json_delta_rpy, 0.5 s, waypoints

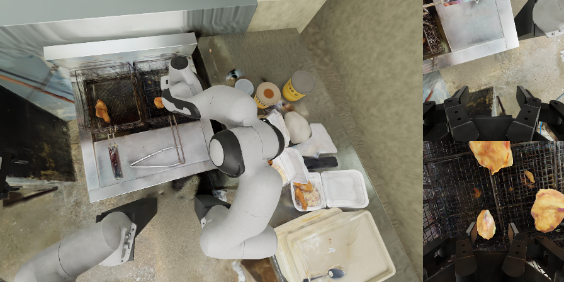R 643 -57 28, 2 0 -100, 100 2 2, 46. L 236 428 326, 0 -1 -100, -100 4 0, 66. Camera 186 -65 965, 22 -16 -96, -5 -99 15

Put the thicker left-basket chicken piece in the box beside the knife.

{"right": {"position": {"x": -17.3, "y": 43.7, "z": 126.8}, "rotation": {"roll": 6.1, "pitch": 1.3, "yaw": -21.4}, "grip": 0.79}, "left": {"position": {"x": 0.1, "y": 0.0, "z": 0.1}}}
